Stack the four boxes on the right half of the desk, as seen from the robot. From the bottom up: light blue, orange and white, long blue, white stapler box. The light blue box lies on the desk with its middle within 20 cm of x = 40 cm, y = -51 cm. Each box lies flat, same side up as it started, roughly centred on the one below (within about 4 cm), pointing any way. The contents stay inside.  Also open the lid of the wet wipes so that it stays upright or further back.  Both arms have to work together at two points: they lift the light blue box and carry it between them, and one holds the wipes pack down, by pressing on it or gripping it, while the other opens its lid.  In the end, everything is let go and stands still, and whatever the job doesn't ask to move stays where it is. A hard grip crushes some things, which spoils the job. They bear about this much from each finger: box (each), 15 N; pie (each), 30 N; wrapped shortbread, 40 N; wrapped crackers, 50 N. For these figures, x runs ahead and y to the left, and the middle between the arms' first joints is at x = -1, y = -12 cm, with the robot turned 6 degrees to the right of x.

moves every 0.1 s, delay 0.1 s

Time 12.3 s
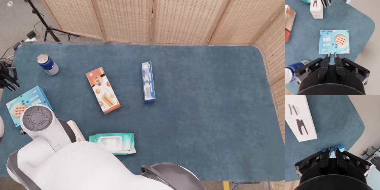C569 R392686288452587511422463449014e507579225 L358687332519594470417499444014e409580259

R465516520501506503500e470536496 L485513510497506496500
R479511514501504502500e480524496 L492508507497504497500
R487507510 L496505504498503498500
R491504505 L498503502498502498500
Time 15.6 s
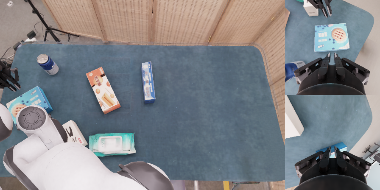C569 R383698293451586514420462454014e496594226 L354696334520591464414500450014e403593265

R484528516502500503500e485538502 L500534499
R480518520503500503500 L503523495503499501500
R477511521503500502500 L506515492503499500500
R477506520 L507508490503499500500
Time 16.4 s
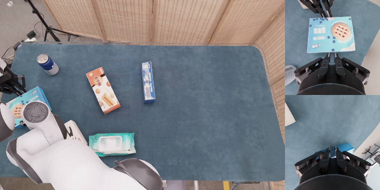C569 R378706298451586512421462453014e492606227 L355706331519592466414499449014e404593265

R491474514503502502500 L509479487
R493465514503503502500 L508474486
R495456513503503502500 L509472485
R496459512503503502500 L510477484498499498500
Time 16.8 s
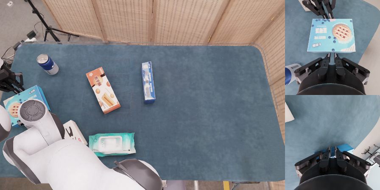C569 R377703298451586511421462452014e492605227 L355700332518593468414500449014e405589263

R497465510503503502500 L511483482497499497500
R499476509503504502500e499488492 L512491481496499497500
R499484509503504502500e498492493 L513497480495499497500
R499488509503503502500 L513501481495499497500
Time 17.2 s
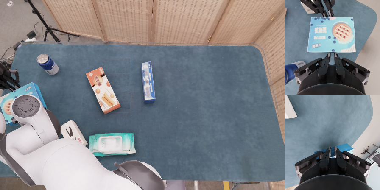C569 R377696299451586511421461452014e493601226 L355695333517594471414500449014e406585261

R498489509504502502500 L512502481495499497500
R499489511504502502500 L512501482495499497500
R498488511504502502500 L512500483495499497500
R498488512504502502500 L512500483495499497500
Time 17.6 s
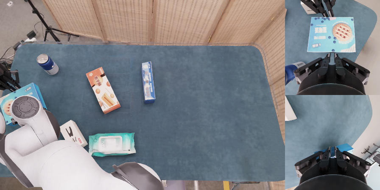C569 R377696298451587511421461453014e492600225 L355695332518594470414500449014e406584261

R498488512504502502500 L512500483495499497500
R503486511504502502500 L516499483495499497500
R508485511504502502500 L521497482495499497500
R523480510504501502500 L536492481495499497500
R537476510504501502500 L550487480495498497500
R554470509505501503500 L565482479496497497500
R566465508505501504500 L576479477496496498500
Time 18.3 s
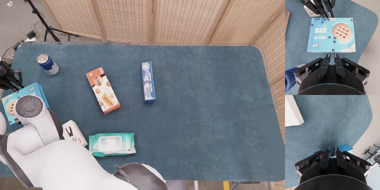C569 R383695298452587510420462453014e495595225 L361693332518593469413500450014e409581260

R574461506505500504500 L583478475496495498500
R577459504505500503500 L586479472496495498500
R578460502505500503500 L586481471496495498500
R577461502505500503500 L585483470497495498500
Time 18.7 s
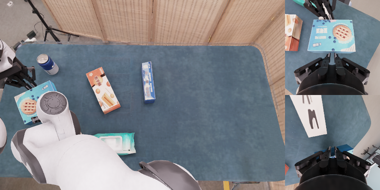C569 R403690297451587509422461452014e507580226 L381686331519593469414500449014e417572255

R576466501506501503500 L584488470497495498500
R576471502506501503500 L584492471497495499500
R575476503506501503500 L584497472497495499500
R575481504506501502500 L584500473497495499500
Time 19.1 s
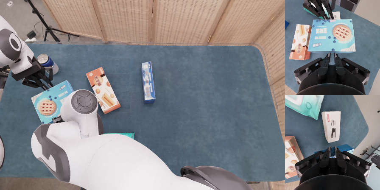C569 R426684295450587507423460451014e522567225 L403681328520593469415500448014e424564248

R574483505506500502500 L583502474497494499500
R574484506507501502500 L583503475498494498500
R573485506507501501500 L583503476498494498500
R574485507506501501500 L584503477498494497500
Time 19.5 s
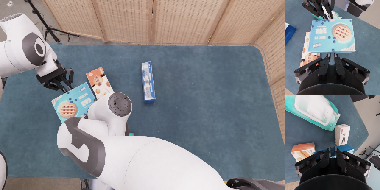C569 R449684292449586507424459449014e535559221 L425681325518593468415499447014e430560243

R573485507506500501500 L584503477498494497500
R573484507505500501500 L584503478498494497500
R573484507505500501500 L583503478498494497500
R572484507504500500500 L583503479498494497500
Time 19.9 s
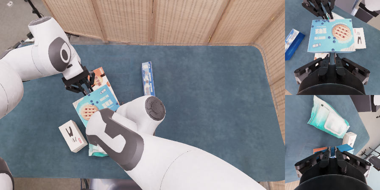C569 R472684290449586507425459448014e544554215 L448681323519593469416499446014e435558240

R571484507504500500500 L582503479498494497500
R571484507504500500500 L582503479497494497500
R571485508504501501500 L583503480497494497500
R571485508504501501500 L583504480497494497500
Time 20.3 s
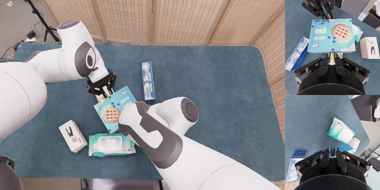C569 R494684288449586506426460446014e548550207 L470681320520593470417500444014e440558239

R571486509504501501500 L584504482497494497500
R570486509504501501500 L584505483497494497500
R570487509504500500500 L586507484496495497500
R570488509504499500500 L587509486496495498500
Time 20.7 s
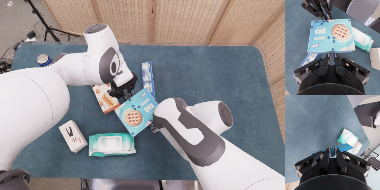C569 R517684286448585507427459446014e552548202 L491680316521594471418500442014e445558238

R569493509503499499500 L588515487496495498500
R568498509 L588520488496495497500
R565507509 L587528488496495497500
R562515509 L585534489495495497500
